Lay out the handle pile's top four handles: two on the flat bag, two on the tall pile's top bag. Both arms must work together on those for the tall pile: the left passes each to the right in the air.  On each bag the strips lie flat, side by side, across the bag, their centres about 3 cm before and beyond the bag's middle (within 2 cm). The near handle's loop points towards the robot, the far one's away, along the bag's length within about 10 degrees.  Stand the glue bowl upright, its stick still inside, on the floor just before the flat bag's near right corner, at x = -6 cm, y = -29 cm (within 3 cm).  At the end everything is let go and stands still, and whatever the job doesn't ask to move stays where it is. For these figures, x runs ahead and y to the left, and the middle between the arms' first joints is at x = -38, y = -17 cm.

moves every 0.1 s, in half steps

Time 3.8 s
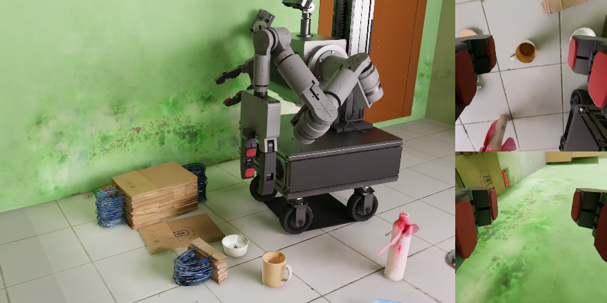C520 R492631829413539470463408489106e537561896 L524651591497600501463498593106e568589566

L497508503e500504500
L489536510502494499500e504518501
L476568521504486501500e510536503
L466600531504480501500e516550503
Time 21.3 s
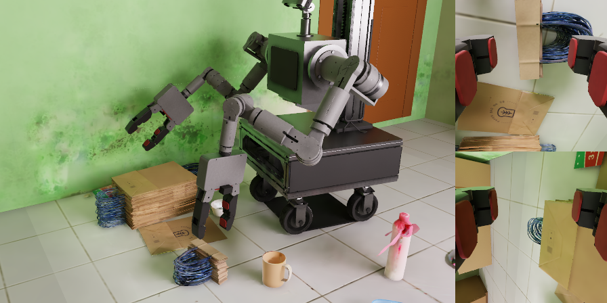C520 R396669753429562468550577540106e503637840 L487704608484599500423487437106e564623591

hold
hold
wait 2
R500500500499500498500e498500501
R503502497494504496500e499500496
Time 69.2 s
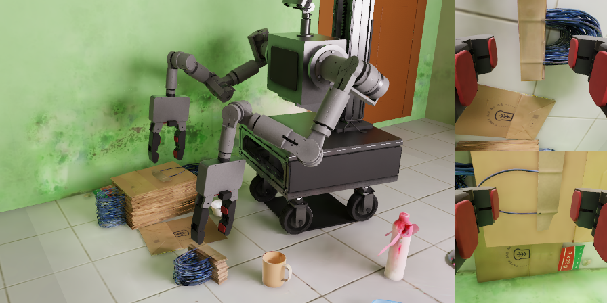C520 R429687740490599495418489444106e481610790 L486710610484599499425487436106e565626593

R516498479496486499500e504506499
R528492460491472499500e507514502
R542488445487460498500e508518504
R554482436481450500500e511522507
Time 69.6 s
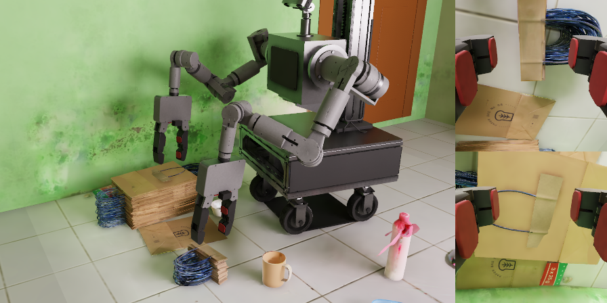C520 R436685731493599485433484427106e483612790 L486710610484599499425487436106e565626593

R564474429477440502500e514528510
R570466428476436504500e513526508
R573456430473434507500e516528509
R573452436471434513500e518530509
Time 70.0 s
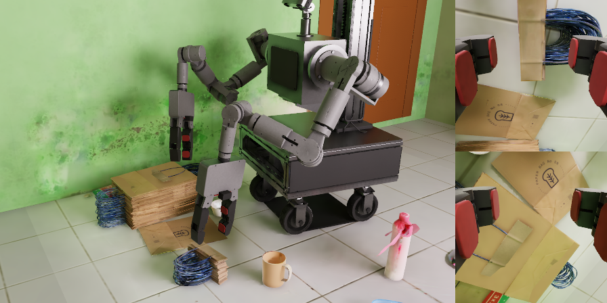C520 R451677716500594465475466409106e486618792 L486710610484599499425487436106e565626593

R570448446470436517500e520532510
R565448456473440520500e518528509
R559448464476446521500e515524507
R552454473478454521500e515520507
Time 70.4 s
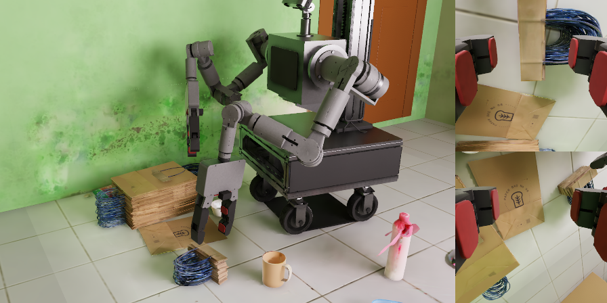C520 R465666707506585448520448417106e489624793 L486710610484599499425487436106e565626593

R543462483481462517500e515520507
R530472489486472514500e510514505
R517484494492484507500e506508504
R508492497497494503500e503504501
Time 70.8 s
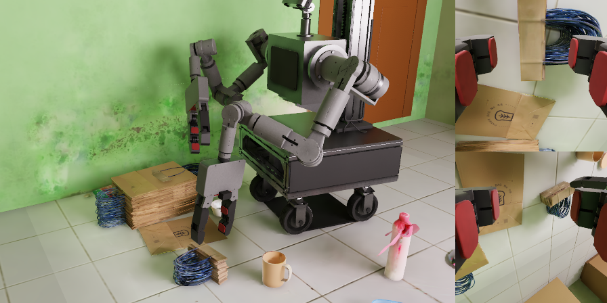C520 R470660704508581442538444427106e491626794 L486710610484599499425487436106e565626593

hold
hold
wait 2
L494532502e506508504
L484590502e514522514
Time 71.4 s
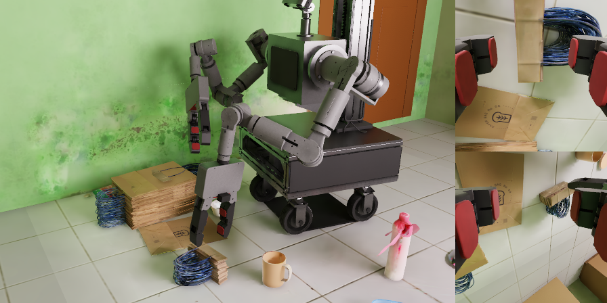C520 R470660705508581442539444427106e491626794 L484715609483599499425486435106e565627594

L486602503e515524518
L494550502e509512507
L498512501
hold
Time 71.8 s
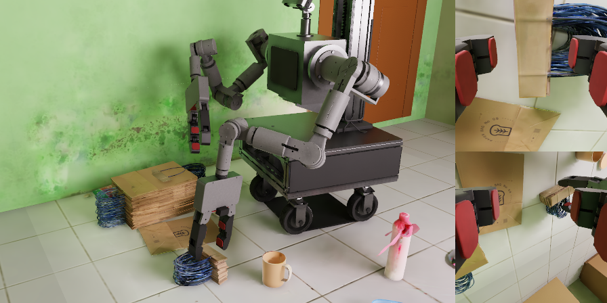C520 R470660705508581442539444427106e491626794 L483726610484599499425487436106e567629596

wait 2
L500502500e502502499
L496504501e501500502
L496504501e499500503
Le500500500
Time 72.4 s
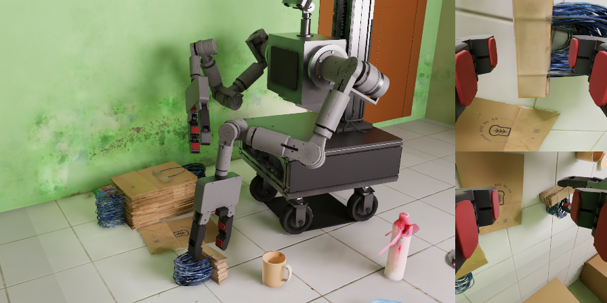C520 R470660705508581442539444427106e491626794 L483726610484599499425487435106e566629596

hold
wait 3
L500502500500502500495
L500500500500502500495
L500500500500500500495
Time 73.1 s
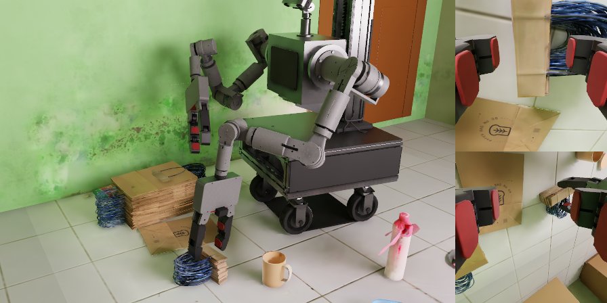C520 R470660705508581442539444427106e491626794 L482726610483599499424487436098e566629596

L500500500500500500495
L500500500500500500495
L500500500500500500495
L500500500500500500495
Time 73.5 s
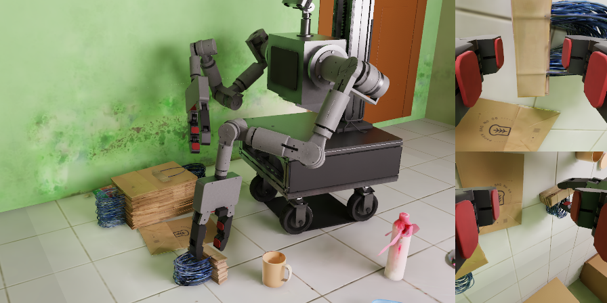C520 R470660705508581442539444427106e491626794 L482726610483599499424487436074e566629596

L500500500500500500495
L500500500500500500495
L500500500500500500495
L500500500500500500495
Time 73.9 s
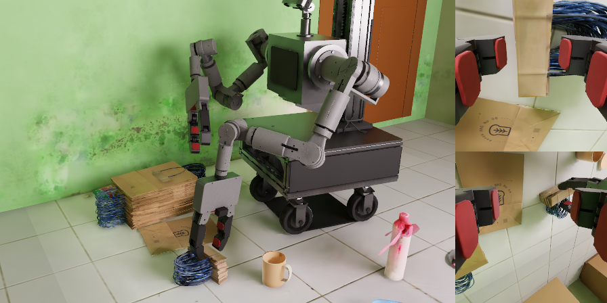C520 R470660705508581442539444427106e491626794 L482726610483599499424487436060e566629596

L500500500500500500495
L500500500500500500495
L500500500500500500495
L500500500500500500495
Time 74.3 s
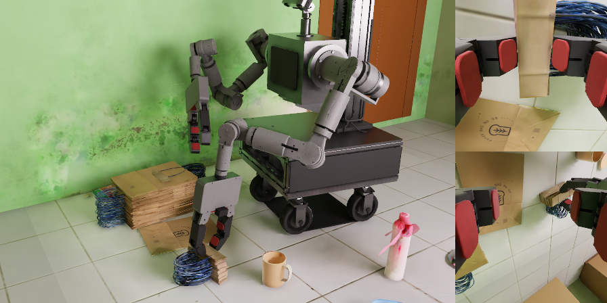C520 R470660705508581442539444427106e491626794 L482726610483599499424487436034e566629596

L500500500500500500495
L500500500500500500495
L500500500500500500495
L500500500500500500495
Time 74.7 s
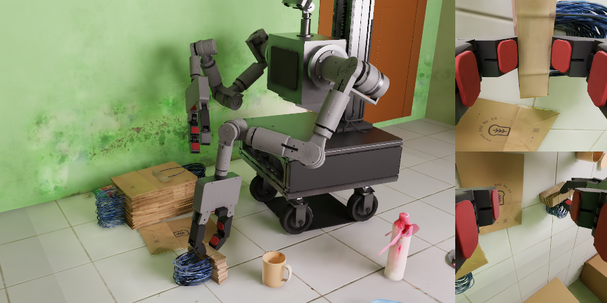C520 R470660705508581442539444427106e491626794 L482726610483599499424486436022e566629596

L500500500500500500495
L500500500500500500495
L500500500500500500495
L500500500500500500495
L500500500500500500495
L500500500500500500508
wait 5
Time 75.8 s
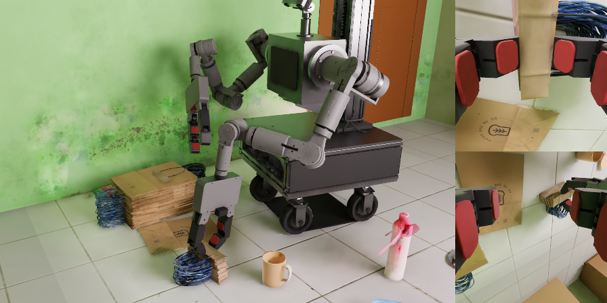C520 R470660705508581442539444427106e491626794 L482726610483599499424486436017e566629596

L498476505e494494500
L495422515e478480497
L498384518e467468497
L502404512e473472497
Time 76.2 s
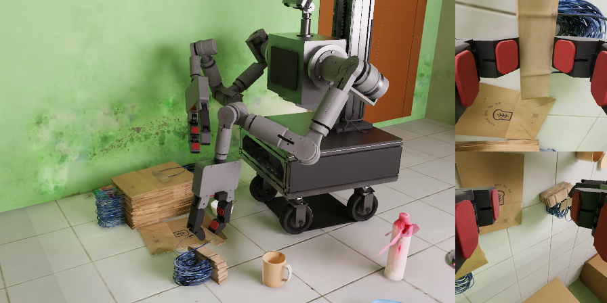C520 R470660705508581442539444427106e491626794 L482710612483599499424486436017e562625595

L501456504e489488498
L500492500
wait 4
L501500502e502502499
L503504508502504499500e503504501
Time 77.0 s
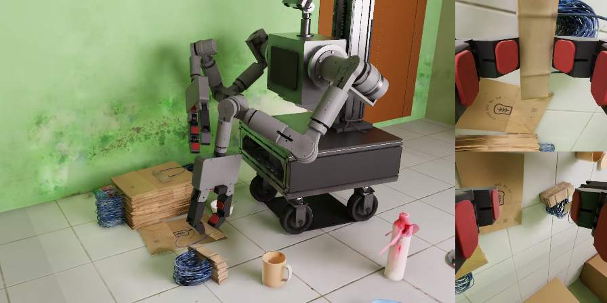C520 R470660705508581442539444427106e491626794 L482706613483599499424486436017e561623595

L505508515504510499500e504506501
L506510523506514498500e505506502
L509514531506516498500e507508502
L511516536508520499500e509510501
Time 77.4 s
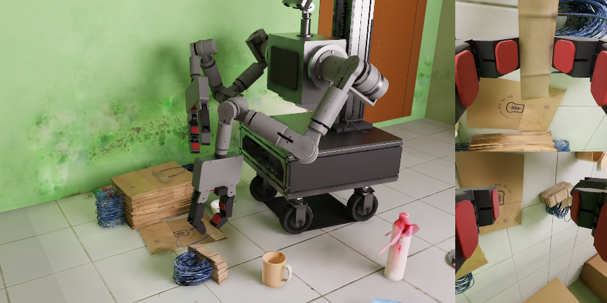C520 R470660705508581442539444427106e491626794 L484709618485599504418490444016e561625596

L513516542511524500500e511512502
L515518548513528500500e510512505
L515518554513530500500e508512506
L517516560515532501500e511512507
